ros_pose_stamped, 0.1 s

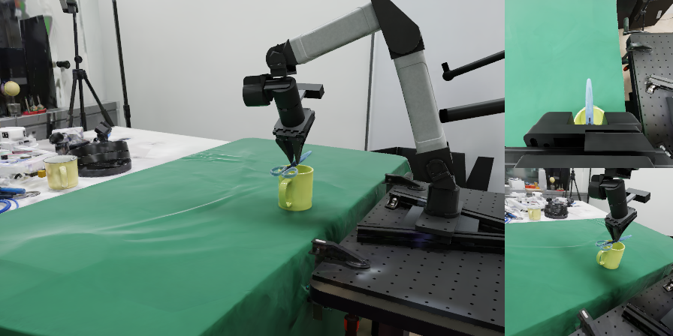R 343 -4 119, 1 -54 -84, -100 0 -1, 12. Camera -94 948 383, 49 -83 -26, -86 -50 0
pose: {position: {x: 0.3425, y: -0.0041, z: 0.1194}, orientation: {x: 0.676, y: -0.681, z: 0.204, w: 0.197}}
gripper: {position: 0.0125}

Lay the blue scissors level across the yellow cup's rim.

pose: {position: {x: 0.3385, y: -0.0043, z: 0.1114}, orientation: {x: 0.681, y: -0.675, z: 0.195, w: 0.206}}
gripper: {position: 0.0000}
